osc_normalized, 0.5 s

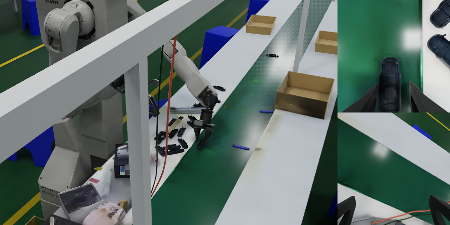R 453 -244 318, 79 1 -61, 32 -86 40, 89. L 539 65 24, 0 -46 -89, -100 -1 0, 37. Camera 1150 -1560 1169, -38 78 -49, 90 44 0

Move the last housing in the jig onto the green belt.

[0.000, 0.000, 0.000, 0.000, 0.000, 0.000, -0.98, -0.386, -0.077, 0.158, 0.006, -0.006, -0.002, 0.01]
